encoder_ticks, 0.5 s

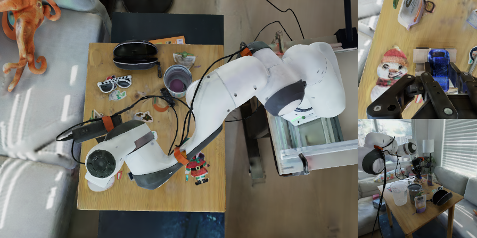R joints 0 35 23 -66 -27 96 -76, 708 129 82, 4 -24 -97, -99 -17 0, 32. Camera 528 294 1235, -3 -20 -98, -99 14 0
2049,2449,2313,1296,1740,3138,1183,32

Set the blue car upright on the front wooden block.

2047,2445,2314,1286,1741,3144,1184,0
